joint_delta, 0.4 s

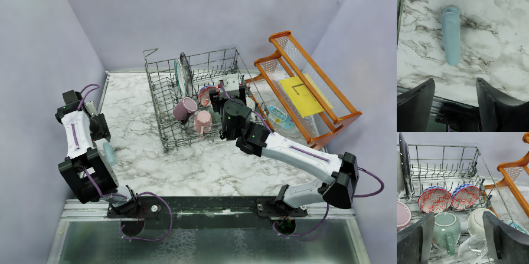R joints 57 78 68 7 57 -10, 329 -68 349, 100 0 -5, 1 -98 22, 60. L joints 28 85 72 -61 2 4, 246 434 147, 25 10 -96, 39 -92 0, 52. Camera -166 47 948, 49 -1 -87, -1 -100 1

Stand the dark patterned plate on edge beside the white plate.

done
